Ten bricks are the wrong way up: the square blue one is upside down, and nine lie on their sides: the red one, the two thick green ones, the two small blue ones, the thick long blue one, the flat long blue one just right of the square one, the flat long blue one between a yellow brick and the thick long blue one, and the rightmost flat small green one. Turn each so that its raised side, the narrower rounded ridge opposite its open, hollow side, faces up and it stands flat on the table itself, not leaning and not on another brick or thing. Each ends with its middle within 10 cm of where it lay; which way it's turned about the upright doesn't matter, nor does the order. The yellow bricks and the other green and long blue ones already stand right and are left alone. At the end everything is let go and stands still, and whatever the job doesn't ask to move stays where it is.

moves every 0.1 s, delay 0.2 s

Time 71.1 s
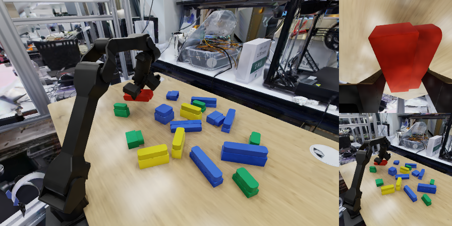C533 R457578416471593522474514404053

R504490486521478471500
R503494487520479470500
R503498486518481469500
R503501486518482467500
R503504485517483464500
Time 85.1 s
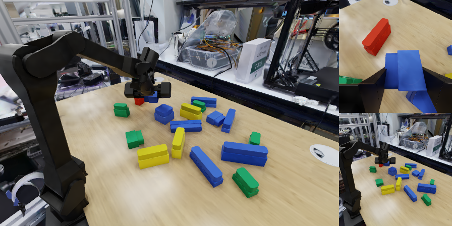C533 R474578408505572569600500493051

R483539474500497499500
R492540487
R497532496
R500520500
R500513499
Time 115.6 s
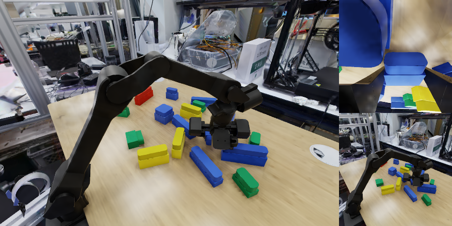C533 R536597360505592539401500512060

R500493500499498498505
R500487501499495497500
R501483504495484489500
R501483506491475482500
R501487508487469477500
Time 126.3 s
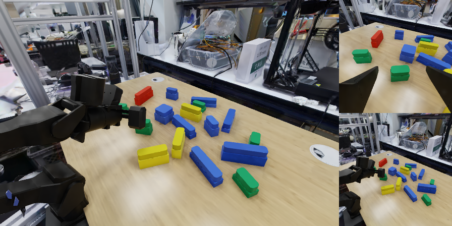C533 R464568364533542584594496466086

hold
hold
hold
hold
hold
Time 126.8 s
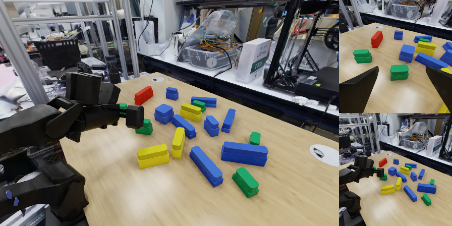C533 R463567363534542584593495465086

hold
hold
hold
hold
hold
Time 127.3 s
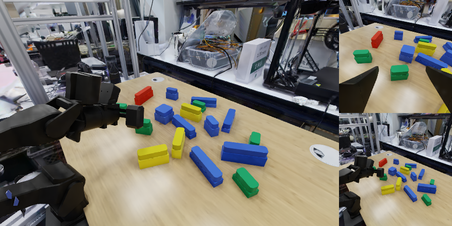C533 R463566363534542584593495465086

hold
hold
hold
hold
hold
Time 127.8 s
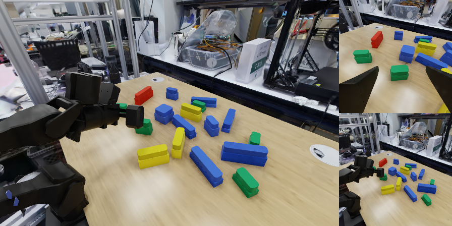C533 R463566363534542584593495465086

done
